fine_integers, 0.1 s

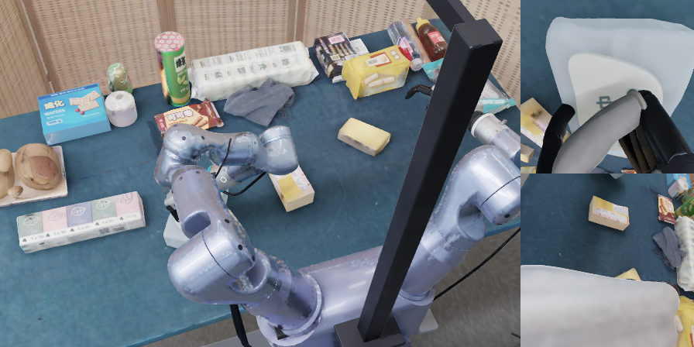R 376 -324 195, 17 71 -68, 91 15 39, 97, tips -34 77 130, -50 160 130, -43 84 83, -61 79 76, -72 80 61. L 349 187 71, 13 -32 -94, 45 86 -23, 79, tips 19 86 129, 31 155 141, 28 76 82, 46 81 73, 59 83 56. Camera -413 278 1258, 56 -17 -81, -28 -96 0
37629,-32419,19464,-15350,-21346,-10599,9696,-3446,7743,13039,-4981,16007,13035,-4309,8418,8260,-6065,7926,7647,-7250,7996,6088,34858,18657,7093,6544,28383,-4176,7903,1864,8598,12869,3138,15471,14115,2850,7555,8170,4603,8129,7285,5931,8309,5616

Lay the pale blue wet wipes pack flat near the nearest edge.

37628,-32419,19464,-15351,-21346,-10599,9700,-3444,7749,13037,-4981,16014,13032,-4309,8418,8260,-6065,7926,7647,-7249,7996,6086,33143,20674,7661,4039,28663,-3783,3289,1866,8592,12874,3137,15478,14114,2850,7555,8169,4603,8129,7284,5931,8309,5616
